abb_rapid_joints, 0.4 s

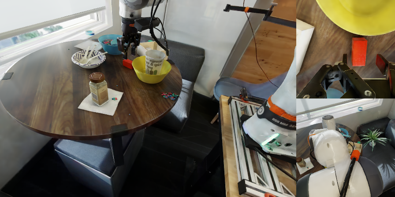R joints 3 25 -11 -103 6 129 2, 644 -85 60, 0 0 -100, 24 97 0, 58. Camera 365 513 371, 19 -73 -66, -93 -34 11
MoveAbsJ [2.6,24.7,-11.5,-103.2,6.1,128.8,1.5], vmax, fine, tool0;
g_MoveTo 58.5;

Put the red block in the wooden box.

MoveAbsJ [2.5,26.9,-11.2,-104.3,6.7,131.9,1.1], vmax, fine, tool0;
g_MoveTo 58.2;
